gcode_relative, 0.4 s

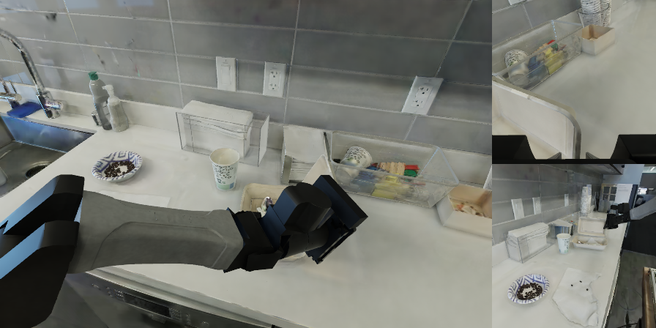R 425 -440 111, 71 -58 -40, -67 -72 -17, 29. Camera 53 -374 564, 75 24 -62, 32 -95 2

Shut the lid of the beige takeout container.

G91 G1 X-0.2 Y-0.3 Z0.6 A-0.1 B-0.1 C-0.4 S28.4
